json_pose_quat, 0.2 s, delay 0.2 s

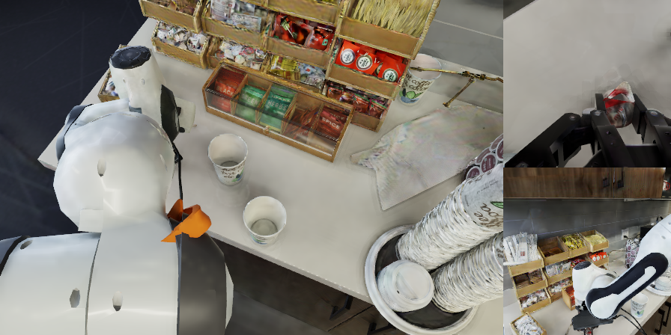R 508 312 22, -2 -1 -100, 41 91 -2, 29. Camera 196 -82 848, 41 22 -88, 46 -89 0
{"arm": {"position": [0.508, 0.312, 0.022], "rotation": [0.011, -0.212, -0.977, 0.009], "gripper": 0.029}}

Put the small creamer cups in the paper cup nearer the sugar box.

{"arm": {"position": [0.509, 0.307, 0.064], "rotation": [0.001, -0.212, -0.977, 0.002], "gripper": 0.000}}
